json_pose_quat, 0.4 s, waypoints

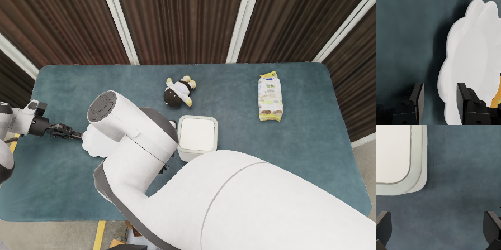R 391 55 183, -2 -27 -96, -100 5 0, 80. L 500 448 32, -3 -76 -64, -1 -64 77, 30. Camera 215 -24 845, 39 2 -92, 3 -100 -1
{"right": {"position": [0.391, 0.055, 0.183], "rotation": [0.101, 0.684, -0.716, 0.094], "gripper": 0.080}, "left": {"position": [0.500, 0.448, 0.032], "rotation": [0.422, 0.906, -0.012, -0.014], "gripper": 0.030}}

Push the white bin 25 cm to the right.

{"right": {"position": [0.451, 0.067, 0.114], "rotation": [0.167, 0.668, -0.708, 0.157]}, "left": {"position": [0.503, 0.442, 0.029], "rotation": [0.422, 0.907, -0.006, -0.005]}}
